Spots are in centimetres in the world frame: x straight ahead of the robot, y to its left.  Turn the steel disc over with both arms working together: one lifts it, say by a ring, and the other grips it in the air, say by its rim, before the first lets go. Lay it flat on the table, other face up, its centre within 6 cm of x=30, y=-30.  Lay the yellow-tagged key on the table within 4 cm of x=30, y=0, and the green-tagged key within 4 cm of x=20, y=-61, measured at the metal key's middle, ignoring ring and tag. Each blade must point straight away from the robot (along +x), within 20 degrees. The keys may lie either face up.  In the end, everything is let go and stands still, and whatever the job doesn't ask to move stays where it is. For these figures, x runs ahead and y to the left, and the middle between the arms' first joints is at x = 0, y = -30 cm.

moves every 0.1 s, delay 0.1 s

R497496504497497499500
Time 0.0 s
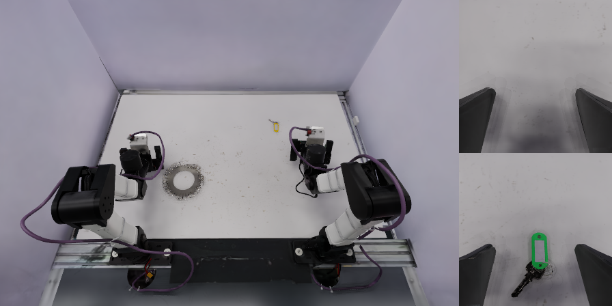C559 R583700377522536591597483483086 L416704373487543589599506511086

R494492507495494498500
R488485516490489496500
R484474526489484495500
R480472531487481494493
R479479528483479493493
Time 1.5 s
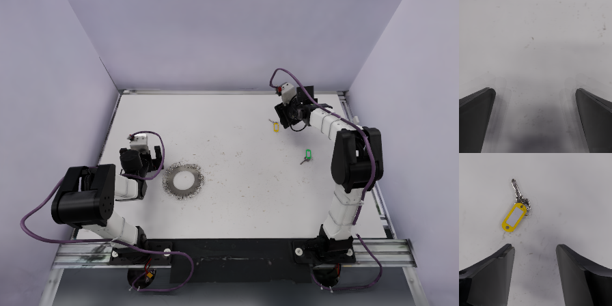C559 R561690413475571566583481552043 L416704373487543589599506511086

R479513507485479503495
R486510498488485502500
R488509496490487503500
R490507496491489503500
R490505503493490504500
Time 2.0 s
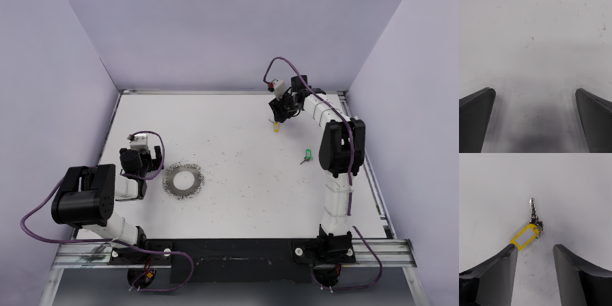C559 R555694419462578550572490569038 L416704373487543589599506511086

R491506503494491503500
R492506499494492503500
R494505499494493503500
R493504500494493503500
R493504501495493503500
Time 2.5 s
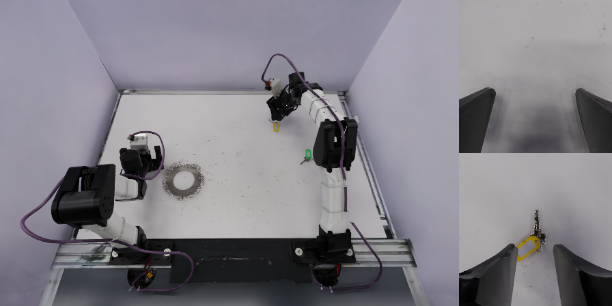C559 R552696423456579543566495575038 L416704373487543589599506511086

R495504498495494503500
R497503494495495502500
R498501493496497502500
R499499494498497502500
R499499495498498502500
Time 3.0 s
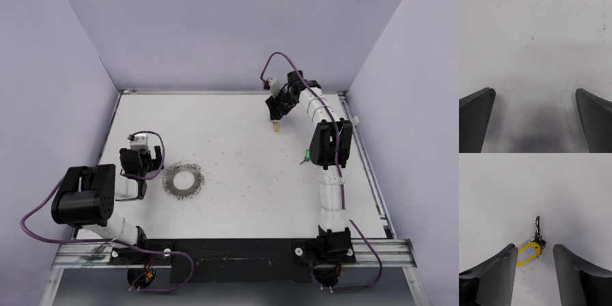C559 R551697423454580539563498577038 L416704373487543589599506511086

R499499496498498502500
R499499496
R500498498
hold
hold
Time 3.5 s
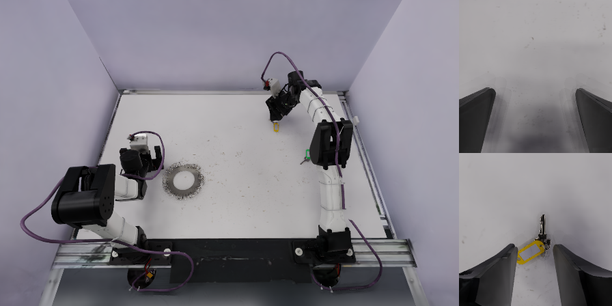C559 R551697422453580537562500579038 L416704373487543589599506511086

hold
hold
R500502501
R500502501
hold
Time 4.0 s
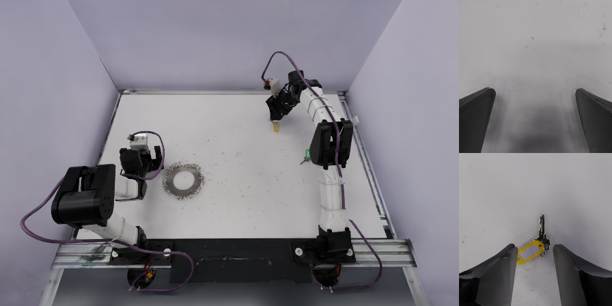C559 R551697422452580537562500579038 L416704373487543589599506511086

hold
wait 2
R499501503
R498502505501500501500
R497503507
R497506507501501502500
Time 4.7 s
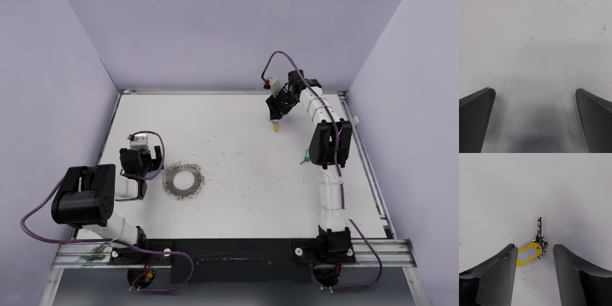C559 R551697423452579538562500579038 L416704373487543589599506511086

R497504507
R496505506
R496505508502501502500
R496506509503501503500
R496507509503501503500
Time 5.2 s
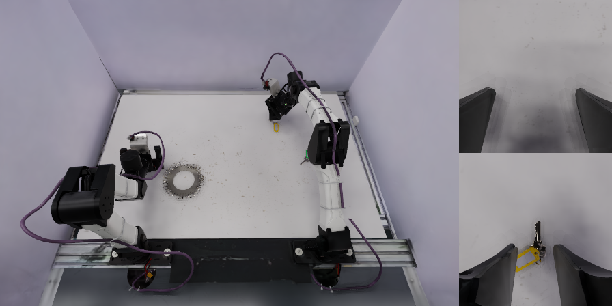C559 R550700425452579538562500579038 L416704373487543589599506511086

R496507508503501503500
R497511505501501503500
R497515502
R498517501
R499517500
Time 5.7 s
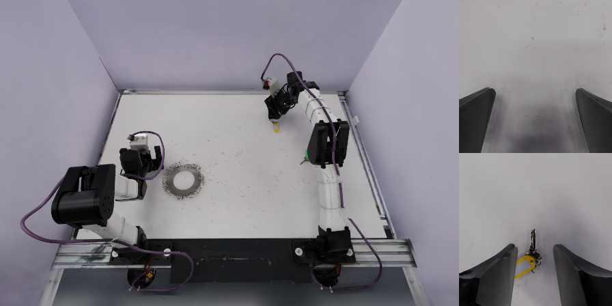C559 R549700427450577540561499579038 L416704373487543589599506511086

R500517500
R501516500
R500514500
R501513500
R501513501
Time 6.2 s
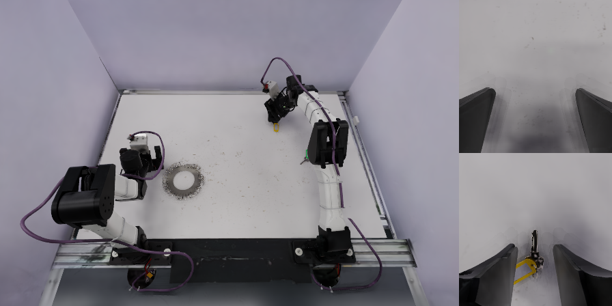C559 R550704426450577539561499579038 L416704373487543589599506511086

R500511500
R501510500
R501512500
R501510500
R501510500
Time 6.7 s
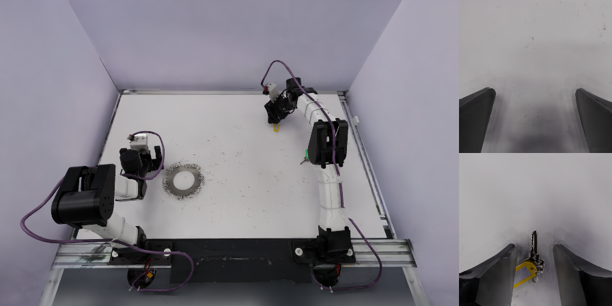C559 R550707426450577539561500579038 L416704373487543589599506511086

R501510501
R501510500
R501510499
R501511500
R501511499
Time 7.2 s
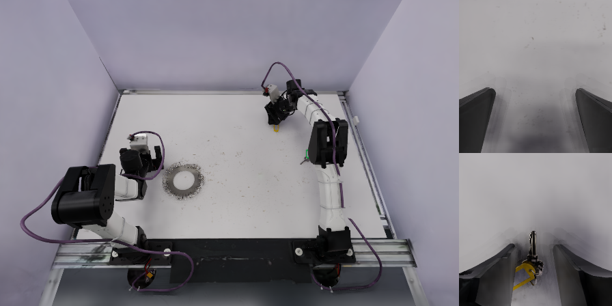C559 R551709427449576540562499579038 L416704373487543589599506511086

R500500500500500500500
R500500500
hold
hold
R500502499
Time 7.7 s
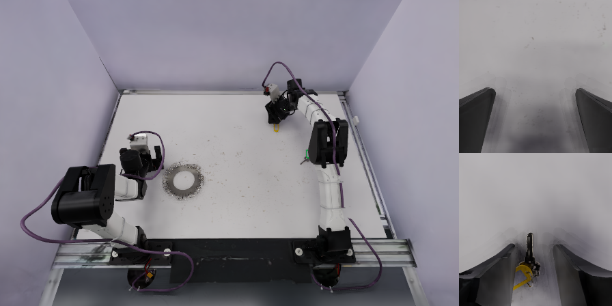C559 R551708427449576541562499579038 L416704373487543589599506511086

R500502499
R500503499
R500504500
R500503500501500500462
R500503500501500500462
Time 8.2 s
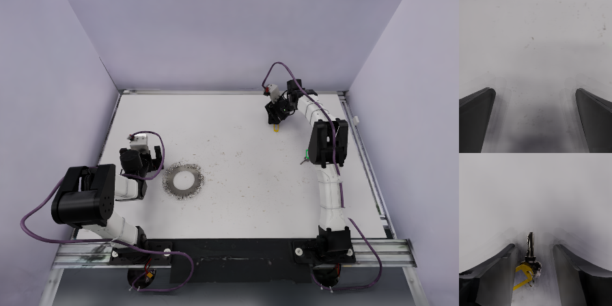C559 R551709427449576540562500579023 L416704373487543589599506511086

R500503500501500500477
R500503500501500500493
R500503500501500500493
R500503499500500500493
R500503498
